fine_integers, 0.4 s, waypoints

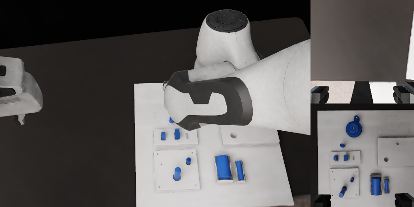R 353 -189 198, 0 0 -100, -12 -99 0, 78. L 330 244 308, -2 0 -100, -1 -100 0, 78. Camera -112 9 963, 55 -9 -83, -16 -99 0
35272,-18903,19835,31334,-1912,-68,7800,33048,24363,30849,-31378,104,279,7800

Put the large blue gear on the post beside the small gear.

done
